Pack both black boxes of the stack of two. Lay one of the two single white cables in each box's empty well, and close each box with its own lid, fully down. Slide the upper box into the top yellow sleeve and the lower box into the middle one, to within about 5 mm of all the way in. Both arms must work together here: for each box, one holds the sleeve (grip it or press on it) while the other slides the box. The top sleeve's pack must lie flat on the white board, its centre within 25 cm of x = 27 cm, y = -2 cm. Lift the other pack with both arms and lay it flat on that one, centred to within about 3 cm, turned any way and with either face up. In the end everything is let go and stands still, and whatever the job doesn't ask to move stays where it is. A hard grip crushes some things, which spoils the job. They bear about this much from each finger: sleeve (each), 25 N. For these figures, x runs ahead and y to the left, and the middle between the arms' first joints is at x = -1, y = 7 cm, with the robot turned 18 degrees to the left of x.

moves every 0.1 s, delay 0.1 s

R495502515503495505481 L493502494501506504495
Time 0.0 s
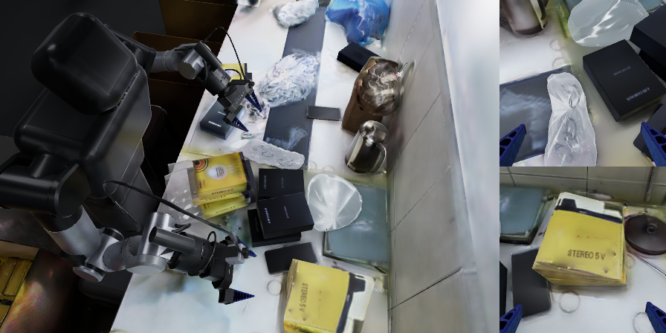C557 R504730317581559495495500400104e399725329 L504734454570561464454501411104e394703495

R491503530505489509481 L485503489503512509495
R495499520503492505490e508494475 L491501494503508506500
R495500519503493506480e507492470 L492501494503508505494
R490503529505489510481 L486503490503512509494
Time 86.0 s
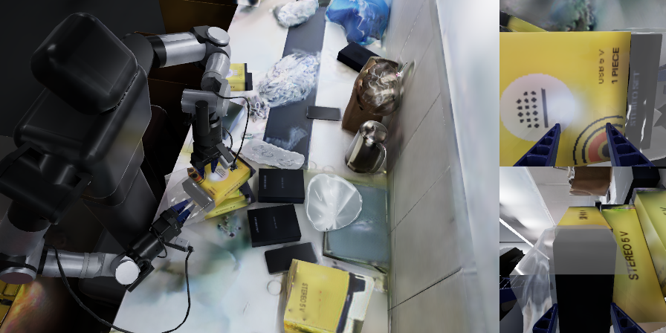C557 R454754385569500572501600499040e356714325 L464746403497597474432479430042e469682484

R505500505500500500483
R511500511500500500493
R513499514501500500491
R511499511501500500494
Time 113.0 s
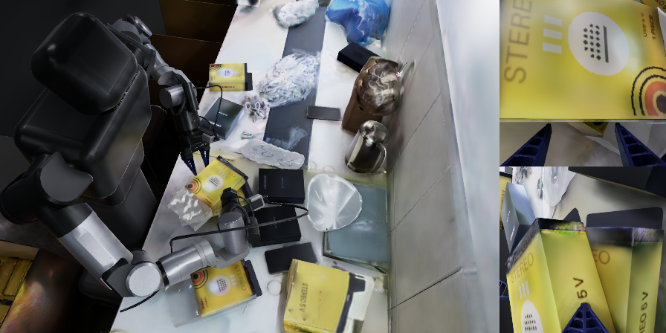C557 R483767398496559581527579444000e434705312 L455766420528570435441459430058e396685507

R529502475497506494500 L512492529508500496507
R530504472495507493500 L519490531509500495500
R521502480496505495500 L512494521507500497500
R521501480497506495500 L516494518506501498507
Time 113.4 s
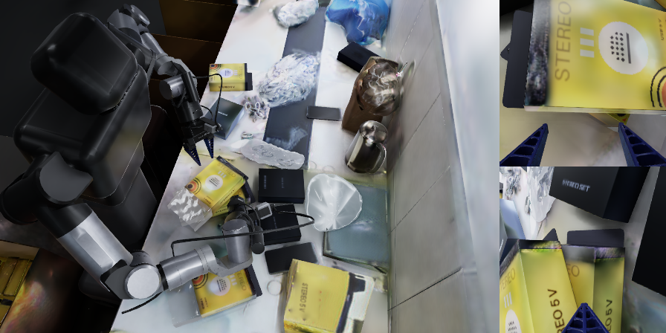C557 R491768391505562579528575440000e434704310 L460762429532574441440468427064e396679510

R526502476496507493500 L523492519507501497507
R530504470495508493500 L529490523509501495500
R520502481497505495500 L517494515506501497500
R520502480497505495500 L520498500502503499507
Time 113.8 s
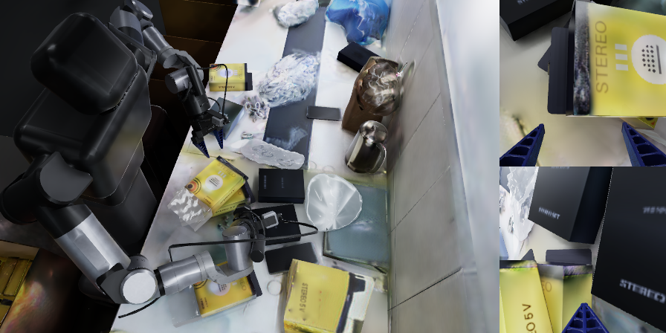C557 R499770383515565575529570434000e434703308 L469759436535577447438477425070e401676512

R525503476496506494500 L527500490501504500507
R529504470496508493500 L534500489501505500500
R520502479497506495500e497502499 L522501493501503500500
R519503479497505495500 L522502493501503500505
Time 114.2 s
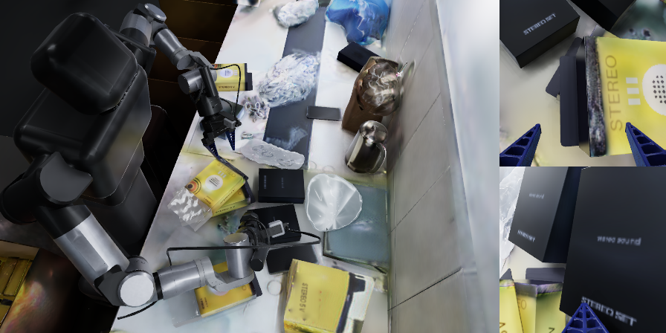C557 R507771375526566570528564429000e433703306 L479757432533577445434477428077e413681512

R523503477497506494500 L524504486500504501505
R529503471496508493500 L532502483499505500500
R520502479497506495500 L521503489500504501500
R520502478496505495500 L521503491501503500505
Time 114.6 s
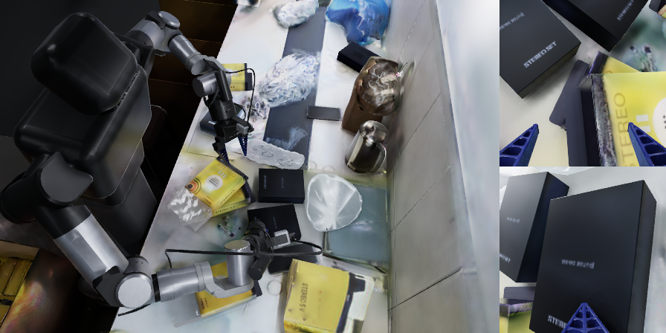C557 R515773367535567566527560425000e433703306 L489757426530576442431476432081e424686509

R524503474495506494500 L525504486500505501505e526518485
R528502471495508493500 L531503482500506501500
R521500480497505495500 L522503489
R511498489499502498500 L518507488503506499500
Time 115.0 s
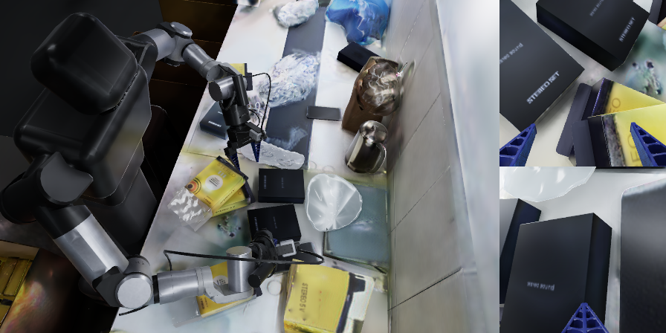C557 R523775358545567558525553419000e433703306 L500757419526575440426475437085e436693502

R506497495 L520512482505510498500
R505497497 L522511481505510498500
R504497497 L518514482508512497500
R504497497 L516517481511514496500
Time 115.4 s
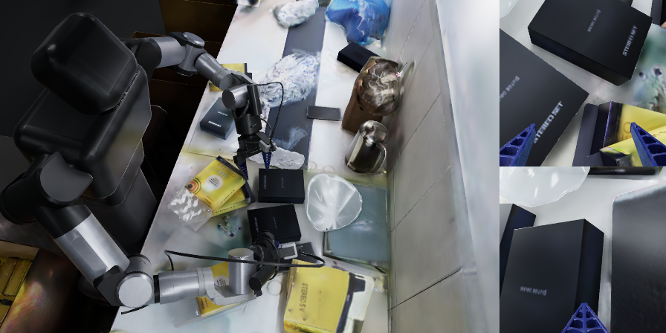C557 R524775358545567559525554419000e433703307 L508762411519579442416482448085e448697493

R504497497 L514518479511515495500
R504498497 L513518481511515495500
R503499497 L507512491507508497500
R501499498 L507510493507507497500
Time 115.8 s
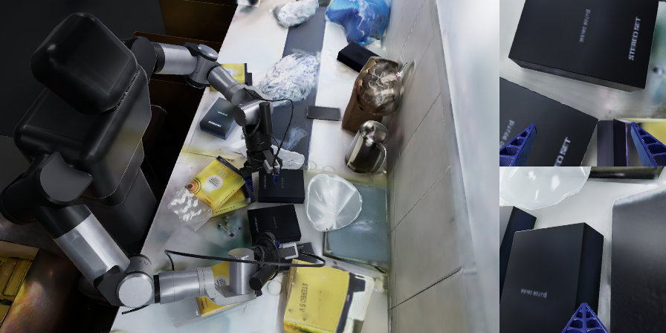C557 R525774357546567558525553419000e434702307 L512767401514584448407493464085e458699482

L507514493508509497500
L507512489507509497500
L505509498505504498500
L504507498505504499500
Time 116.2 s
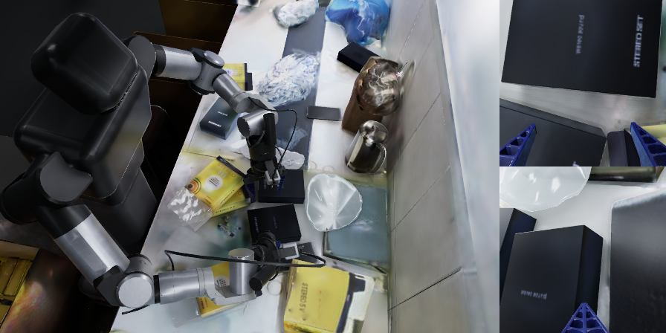C557 R525774357546567558525553419000e434702307 L514770397512587453404499474085e463699475

L505508498505505499500
L505507497504504498500
L504507501504503498500
L503506500504503499500
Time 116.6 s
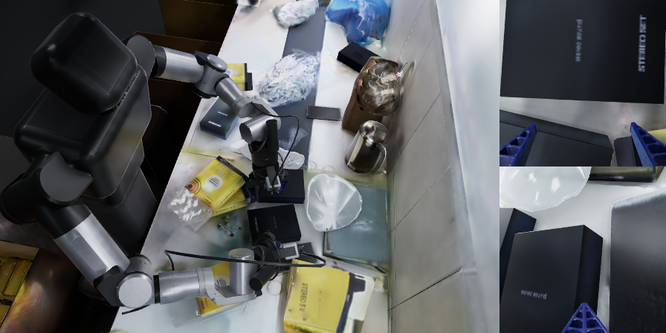C557 R525774357546567558525553419000e434702306 L516773395511589456402503480085e465699471

L503505501504502499500
L503505501504502499500
L503505501503503499500
L503505501503503499500
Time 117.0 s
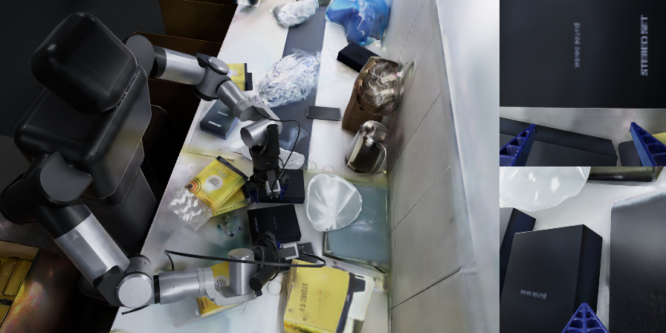C557 R525774357546567558525553419000e434702306 L517773393511590458402504483085e466699469

L502504503
L501503504
L501503506
L501503506
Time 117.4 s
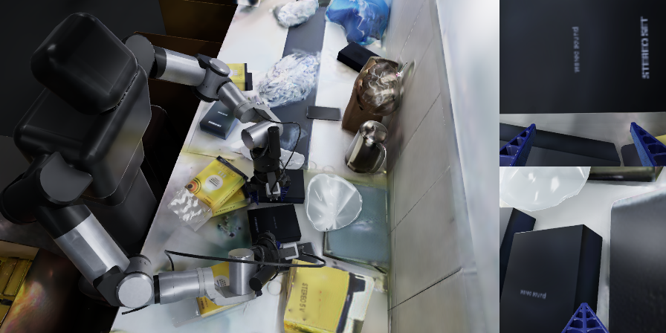C557 R525774357546567558525553419000e434702306 L517774393511591459401505485085e467699467

L501503506
L501502506
L501502504
L501501503
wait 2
